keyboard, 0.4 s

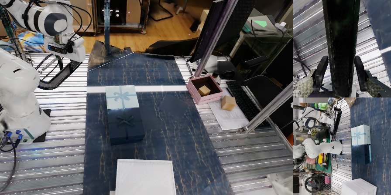R -309 658 716, -5 98 -19, 95 -1 -31, 46. Camera 773, 12 74 66, 99 -15 0

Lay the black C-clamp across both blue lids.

> d1 r1 x46
